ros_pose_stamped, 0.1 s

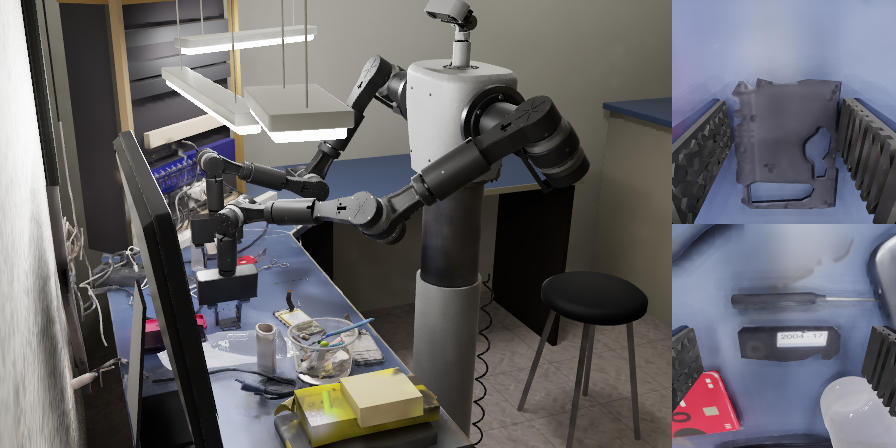R 587 -286 43, 0 0 -100, 100 -1 0, 74. L 627 14 15, 0 -21 -98, -100 0 0, 48. Camera 942 1680 875, -32 -88 -34, -94 34 0
right_pose: {position: {x: 0.5870, y: -0.2859, z: 0.0434}, orientation: {x: -0.709, y: -0.705, z: -0.003, w: 0.000}}
right_gripper: {position: 0.0743}
left_pose: {position: {x: 0.6274, y: 0.0140, z: 0.0148}, orientation: {x: 0.702, y: -0.704, z: 0.075, w: 0.078}}
left_gripper: {position: 0.0481}

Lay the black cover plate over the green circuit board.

right_pose: {position: {x: 0.5868, y: -0.2859, z: 0.0432}, orientation: {x: -0.709, y: -0.705, z: -0.002, w: 0.000}}
right_gripper: {position: 0.0739}
left_pose: {position: {x: 0.6275, y: 0.0147, z: 0.0138}, orientation: {x: 0.702, y: -0.704, z: 0.074, w: 0.078}}
left_gripper: {position: 0.0430}
